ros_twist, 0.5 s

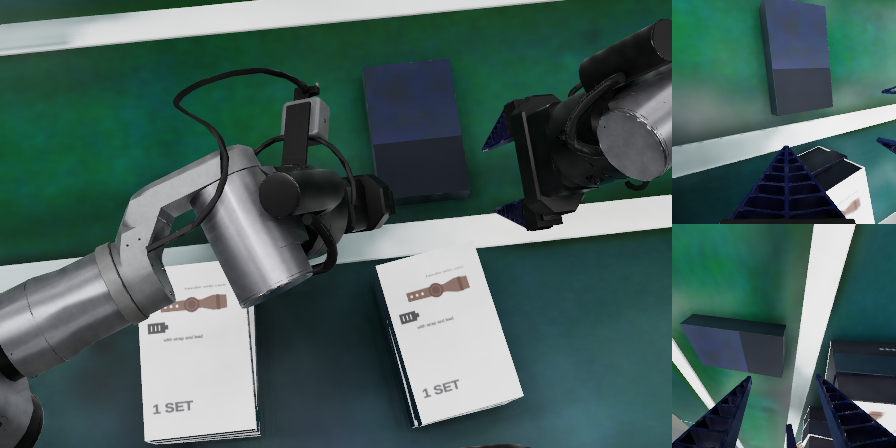R 443 -193 113, 16 28 -95, -98 -6 -18, 67. L 431 -46 109, 33 -41 -85, -9 -91 40, 0. Camera 139 16 1079, 27 -3 -96, -11 -99 0

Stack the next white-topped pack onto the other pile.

right_twist: {linear: {x: -0.116, y: 0.002, z: 0.035}, angular: {x: 0.02, y: 0.03, z: 0.10}}
right_gripper: {position: 0.062}
left_twist: {linear: {x: -0.128, y: 0.007, z: 0.036}, angular: {x: 0.00, y: 0.07, z: 0.10}}
left_gripper: {position: 0.000}
